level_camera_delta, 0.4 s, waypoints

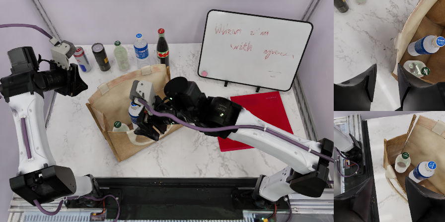R -101 626 311, -90 41 16, 17 0 98, 52. L -312 663 478, 44 61 66, 87 -10 -49, 34. Camera 970, -3 87 48, 100 4 0

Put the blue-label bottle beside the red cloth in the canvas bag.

R502505497499500498501 L472494536523493499510
